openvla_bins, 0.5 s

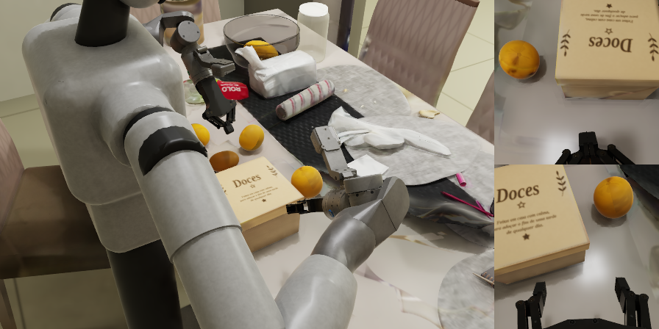R 128 80 976, -21 9 97, 96 -18 22, 72. L -43 -82 1187, 44 90 -1, -80 38 -47, 0. Camera 830, 0 -78 -63

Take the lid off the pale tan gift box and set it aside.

105 128 128 123 96 99 255 118 145 104 132 158 156 0
